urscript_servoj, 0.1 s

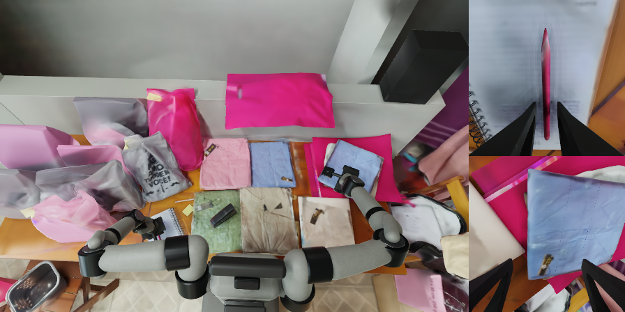R joints -71 72 -81 -90 16 28 -31, 460 -449 152, 39 -18 -90, 82 -37 43, 78. L joints -56 91 -90 -103 -59 -32 -24, 211 404 28, 1 0 -100, -50 87 0, 24. Camera -100 22 1246, 52 3 -85, 5 -100 -1
servoj([-1.2310, 1.2630, -1.4145, -1.5681, 0.2748, 0.4900, -0.5492]) # right
rq_move(33) # right
servoj([-0.9859, 1.5951, -1.5671, -1.8049, -1.0258, -0.5526, -0.4272]) # left
rq_move(188) # left

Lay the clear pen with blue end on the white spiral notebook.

rq_move(27) # right
servoj([-1.0826, 1.6730, -1.5507, -1.8722, -0.9685, -0.6581, -0.4929]) # left
rq_move(185) # left
